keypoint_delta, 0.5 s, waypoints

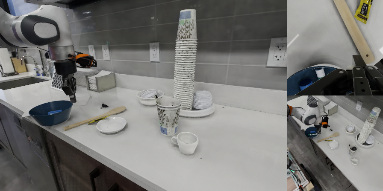R -308 221 629, 0 100 2, 18 2 -98, 0. Camera 332, -2 33 95, 100 5 0

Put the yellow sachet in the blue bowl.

R548560497574490530565488454
